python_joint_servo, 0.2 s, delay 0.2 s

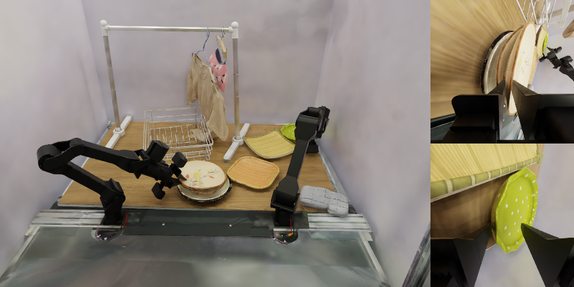R joints -27 132 95 -11 -23 -114, 544 -511 32, 72 7 -69, 69 6 72, 53. L joints -59 53 17 -4 0 -89, 143 65 68, 40 -66 -64, 32 -56 77, 7. Camera -813 -78 822, 85 2 -52, 2 -100 0
right.servo_j([-0.477, 2.306, 1.653, -0.199, -0.404, -1.985])
right.gripper.move(0.053)
left.servo_j([-1.030, 0.923, 0.297, -0.068, 0.000, -1.561])
left.gripper.move(0.007)

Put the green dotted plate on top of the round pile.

right.servo_j([-0.477, 2.303, 1.637, -0.181, -0.407, -1.984])
right.gripper.move(0.008)
left.servo_j([-1.029, 0.923, 0.297, -0.068, 0.001, -1.561])
left.gripper.move(0.000)
